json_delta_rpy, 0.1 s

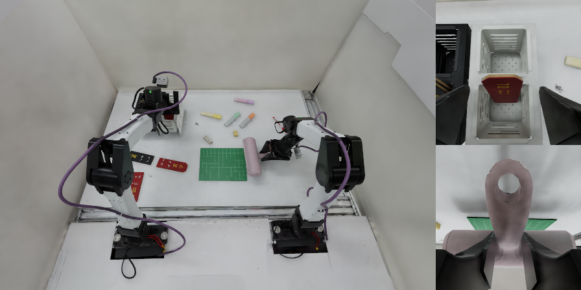R 307 -213 56, -2 34 -94, -100 -3 1, 29. L 539 226 158, 87 -6 -48, -7 -100 -1, 87. Camera -110 19 852, 52 -3 -85, -4 -100 0

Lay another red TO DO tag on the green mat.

{"right": {"grip": 0.00}, "left": {"position": {"x": -17.9, "y": 1.1, "z": 8.7}, "rotation": {"roll": -0.4, "pitch": 0.5, "yaw": 1.1}, "grip": 1.00}}
